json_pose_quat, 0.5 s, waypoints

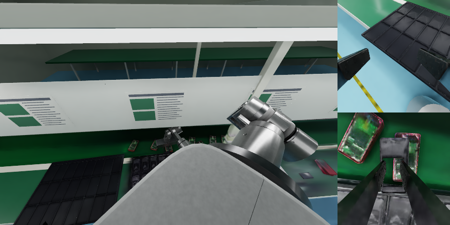R 466 -430 34, 26 -15 -95, -50 -87 0, 26. L 548 419 98, 73 0 -69, 2 -100 1, 94. Base. Head -45 41. Camera 41 -41 942, 53 -54 -66, -71 -71 0
{"right": {"position": [0.466, -0.430, 0.034], "rotation": [0.041, 0.954, -0.256, 0.149], "gripper": 0.026}, "left": {"position": [0.548, 0.419, 0.098], "rotation": [0.001, 0.919, 0.009, 0.395], "gripper": 0.094}, "base": [0.000, 0.000, 0.000], "head": [-0.783, 0.717]}

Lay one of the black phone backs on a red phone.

{"right": {"position": [0.466, -0.460, 0.028], "rotation": [0.045, 0.950, -0.272, 0.146], "gripper": 0.034}, "head": [-0.781, 0.717]}
